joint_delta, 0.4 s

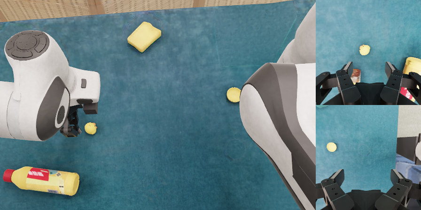R joints 1 -41 1 -154 0 113 46, 327 -243 300, -1 -1 -100, -100 0 1, 85. L joints -2 -6 -7 -153 -1 148 37, 413 183 135, 2 0 -100, -100 0 -2, 61. Camera 104 -11 873, 41 -2 -91, -4 -100 0

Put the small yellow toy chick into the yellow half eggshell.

L495631500533534587461499
